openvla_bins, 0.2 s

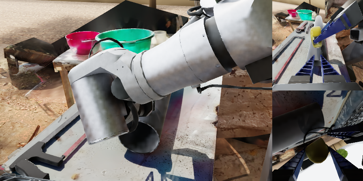R 11 -12 750, -69 70 18, -27 -2 -96, 79. L -1 42 702, 22 4 97, 98 -5 -22, 23. Camera 472, 0 -91 -41

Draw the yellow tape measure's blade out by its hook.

127 131 125 132 124 130 96 127 127 129 126 131 123 55
